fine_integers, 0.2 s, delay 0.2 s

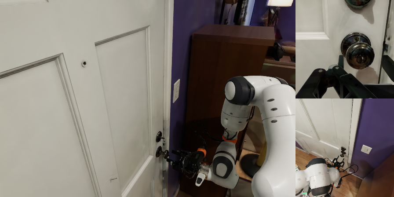R 519 -34 -183, 94 35 0, 35 -94 -1, 66. Camera 21 501 623, 68 -53 -51, -63 -77 -3
51902,-3424,-18313,-20267,-3622,-20165,6560

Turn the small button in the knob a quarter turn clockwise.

51861,-3394,-18401,-20253,-3615,-20160,6604
